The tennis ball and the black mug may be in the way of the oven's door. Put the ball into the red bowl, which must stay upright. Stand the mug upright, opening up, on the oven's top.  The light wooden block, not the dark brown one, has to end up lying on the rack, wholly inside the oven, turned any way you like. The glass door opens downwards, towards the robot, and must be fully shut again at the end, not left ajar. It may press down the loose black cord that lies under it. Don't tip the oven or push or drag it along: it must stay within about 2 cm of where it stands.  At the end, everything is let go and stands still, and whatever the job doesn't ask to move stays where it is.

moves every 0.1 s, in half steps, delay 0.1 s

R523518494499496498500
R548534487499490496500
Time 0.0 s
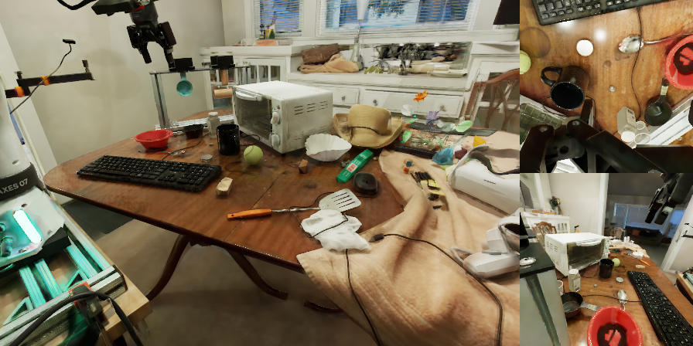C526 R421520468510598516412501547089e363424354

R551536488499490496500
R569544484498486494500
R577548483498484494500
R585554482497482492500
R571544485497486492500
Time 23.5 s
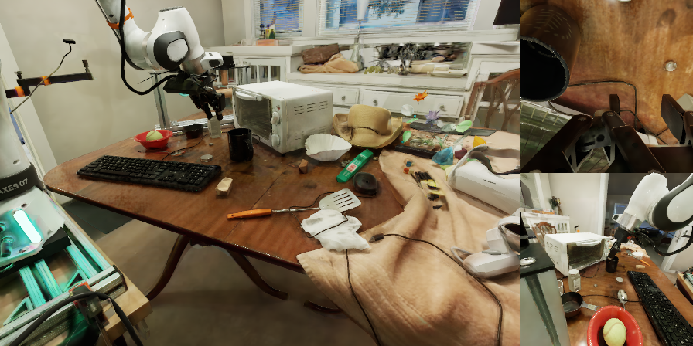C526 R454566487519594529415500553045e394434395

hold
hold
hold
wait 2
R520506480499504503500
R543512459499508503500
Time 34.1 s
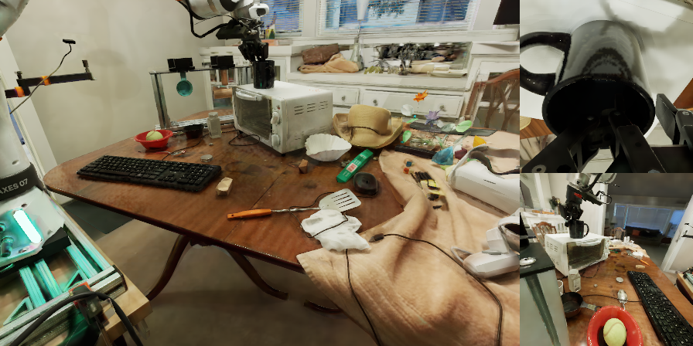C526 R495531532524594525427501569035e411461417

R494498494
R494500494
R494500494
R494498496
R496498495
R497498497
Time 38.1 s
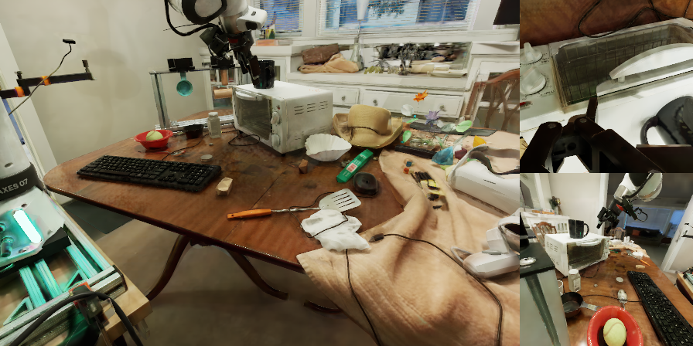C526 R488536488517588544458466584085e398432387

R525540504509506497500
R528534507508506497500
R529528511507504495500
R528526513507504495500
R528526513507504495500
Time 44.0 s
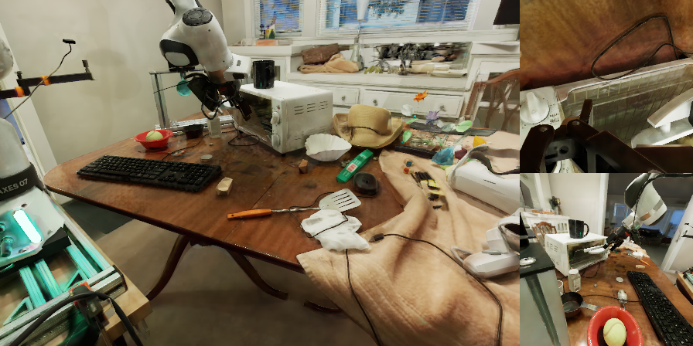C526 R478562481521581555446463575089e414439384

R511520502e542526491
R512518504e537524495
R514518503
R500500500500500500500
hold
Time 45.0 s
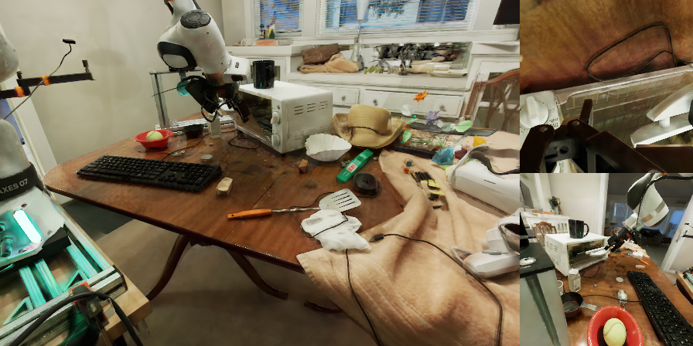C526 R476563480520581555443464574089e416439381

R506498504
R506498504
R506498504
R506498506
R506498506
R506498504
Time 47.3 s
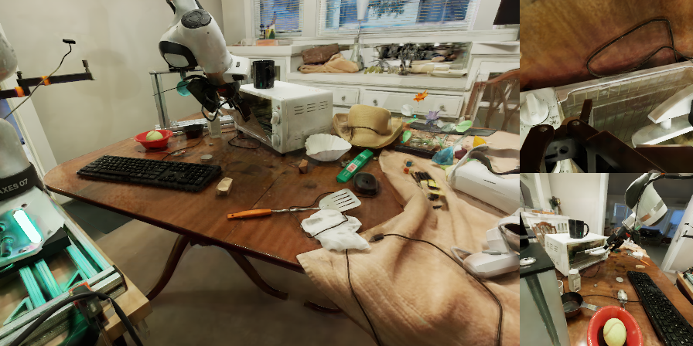C526 R478562481521581555444463575089e417440381

R467502486507486491500
R457520475509482488500
R457538469509484490500e646616363
R465552472511488494500e633622384
R467556480509492497500
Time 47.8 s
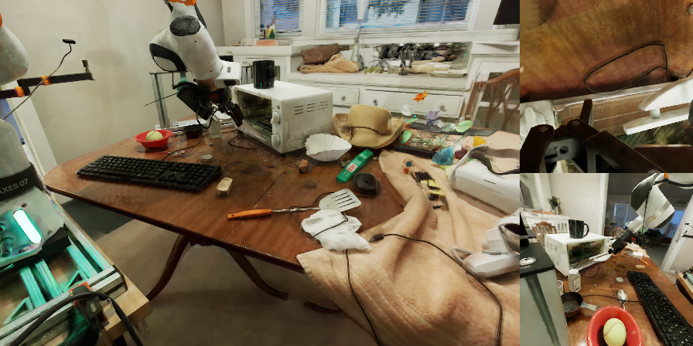C526 R470567476519580557436466569089e429447370

R466556489510498499500
R467552497510502499500
R471548502510504499500e554588474
R477544506510504499500e541574485
R482530509510504499500
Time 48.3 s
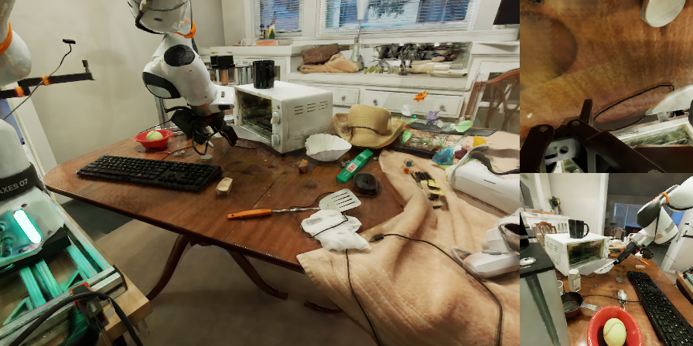C526 R464582470517580558433466566089e443464360

R487522511508506497500
R491514516508506497500e507514519
R491508516507506495500
R492500518507504495500
R489494517507504495500
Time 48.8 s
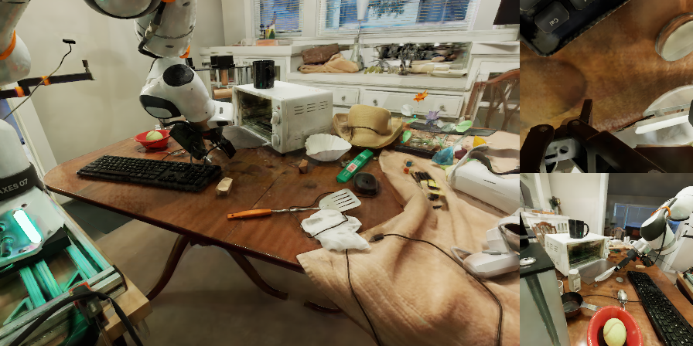C526 R462591469516579559433465566089e446471361

R489490517507504495500
R486490515505504496500
R486490514505504496500
R491488510505504496500
R496484508505504496500
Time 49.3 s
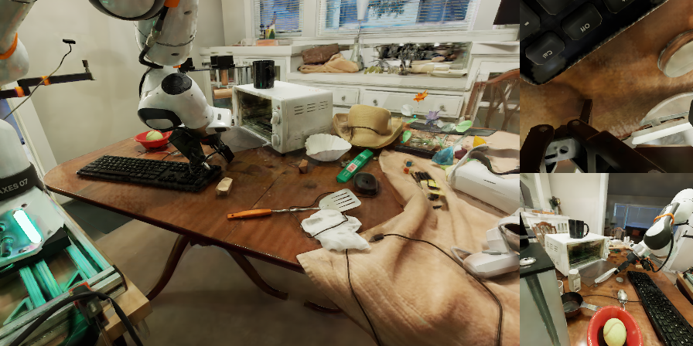C526 R460594470516578560433464565089e447471364

R498484505503504497500
R498484505
R498484505
R498484505
R498484505504504499500
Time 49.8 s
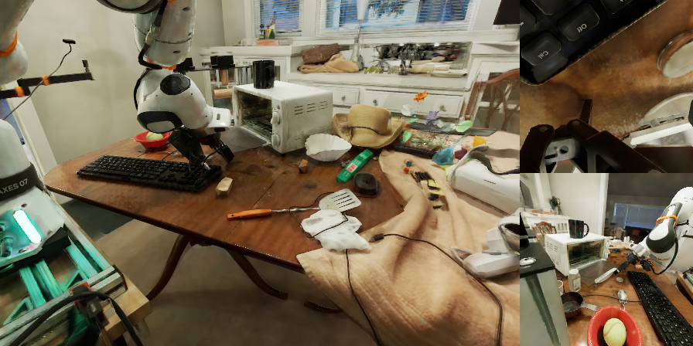C526 R460594470517578560433465565089e446470367

R498484505504504499500
R499484504
R499486503
R501492502
R502496499
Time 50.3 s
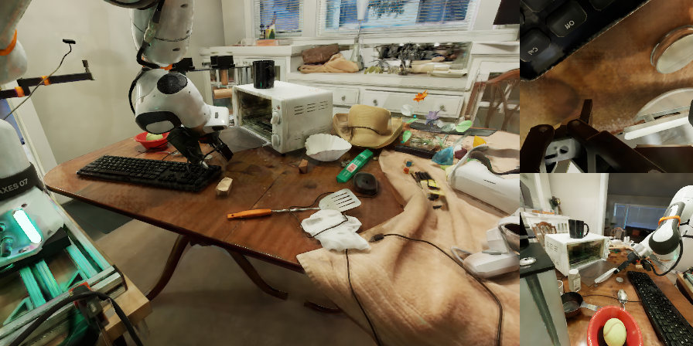C526 R459593470518577561433464565089e445468368

hold
hold
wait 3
R480486490
R461472480
R456442471495488493465
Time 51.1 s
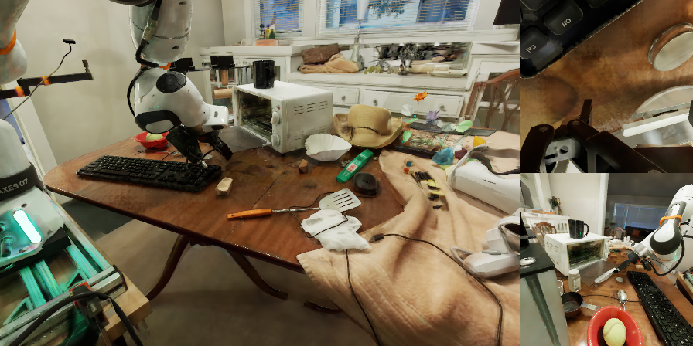C526 R459592470518577561434464565089e443466368

R457416469491476486465
R472400453488466479469
R480394437486460478478
R497422408484464480487
R508454387483468483500
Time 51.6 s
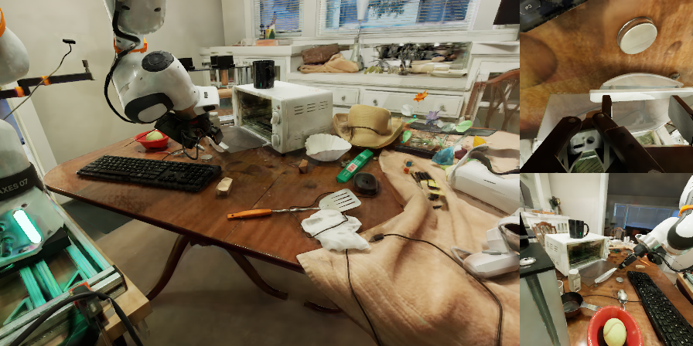C526 R453577467516576563421471554056e434452364

R514478378484472485500
R509490414490478489500
R511494424494480489500
R515494429496478489500
R520492420496476489500
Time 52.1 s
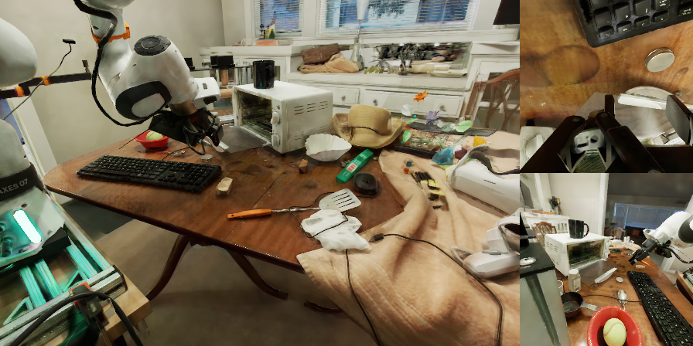C526 R455574448513580559413481546054e424443348

R520490438497482491500
R525488434499482490500
R523488434500480487500
R527486427500476487500
R525486446502480489500
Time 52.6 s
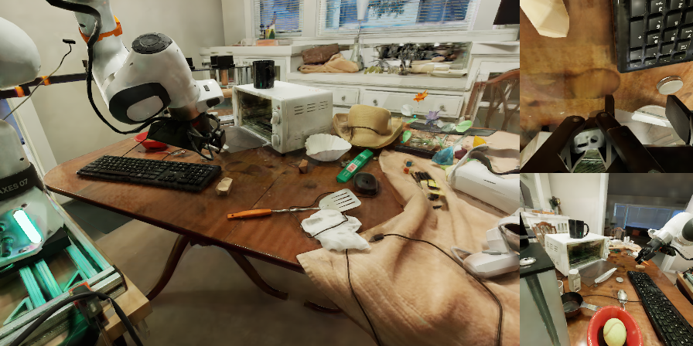C526 R457575433511582556409486538054e418442336

R528484443504480488500
R530482442506480487500
R533480431505476485500
R531478451506482487500
R533478450508482487500e453548392
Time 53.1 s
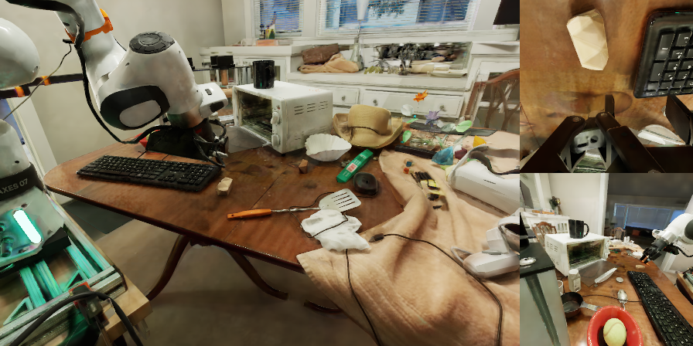C526 R460577418509584554405491530054e411444323

R534478454508480487500e452554396
R537480450506482487500
R546480450509486488500
R545476465509488488500
R541482479509488488500
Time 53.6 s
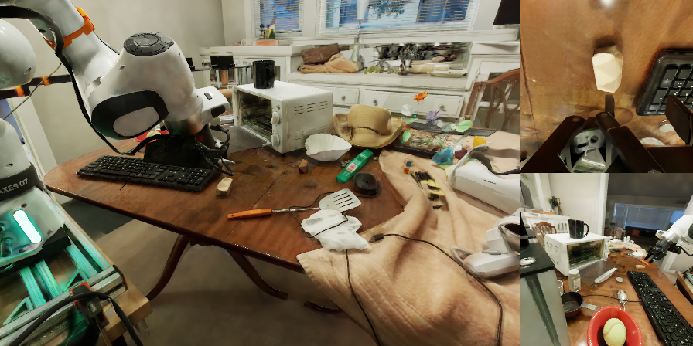C526 R461578407507584553403494523054e403448311

R538486488509488488500
R537490491507490489500
R537494491507490489500
R536496489507492489500e497538463
R536498489507492489500
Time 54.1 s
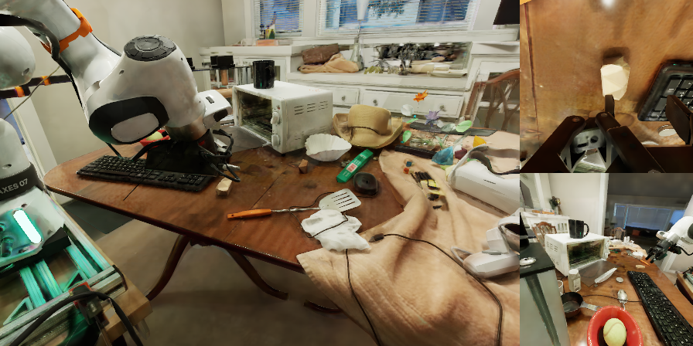C526 R462579403507584554402495520054e401451307

R535498492507492489500
R535494496507494491500
R534490500507494491500
R533488503507494491500
R533488503507492491500
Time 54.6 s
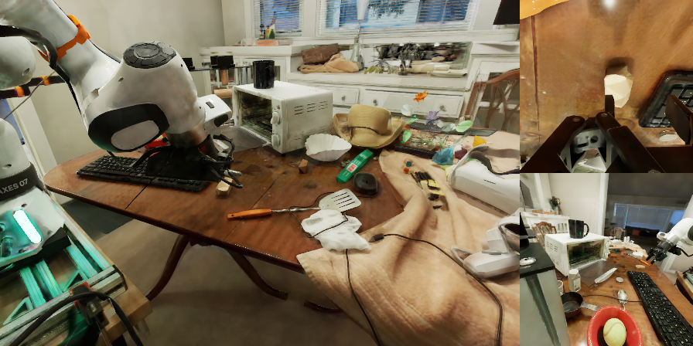C526 R463581401507584554402496519054e401453305

R533486503506492492500
R533486503506494492500
R529486504506494492500
R519488506504496494500
R508492506
